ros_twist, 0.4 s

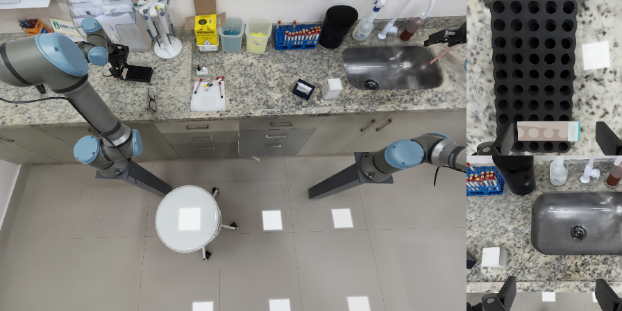R 363 -715 399, 47 2 -88, 2 -100 -1, 87. L 522 673 43, 2 0 -100, -100 8 -2, 88. Camera -309 27 1039, 32 2 -95, 2 -100 -1

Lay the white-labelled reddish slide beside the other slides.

right_twist: {linear: {x: 0.000, y: 0.000, z: 0.000}, angular: {x: 0.00, y: 0.00, z: 0.00}}
right_gripper: {position: 0.087}
left_twist: {linear: {x: 0.014, y: 0.001, z: -0.028}, angular: {x: 0.00, y: 0.00, z: 0.00}}
left_gripper: {position: 0.088}
